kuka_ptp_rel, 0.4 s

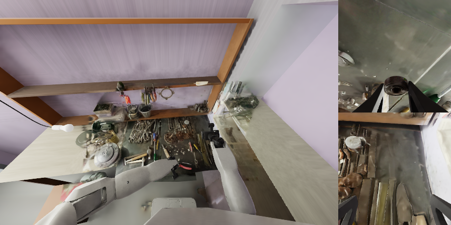R joints 5 -8 0 98 0 -40 0, 601 -284 200, 79 -8 -61, 1 -99 14, 89. L joints 23 33 -75 -96 -71 6 73, 379 61 55, 22 11 -97, -46 89 0, 29. Torso joints -52. Base. Camera 155 61 924, 69 0 -73, 0 -100 0

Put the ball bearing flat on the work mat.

L: PTP_REL {A1 -2.04, A2 -0.82, A3 0.54, A4 0.47, A5 -0.10, A6 4.52, A7 0.87}
L: GRIP(24.4)
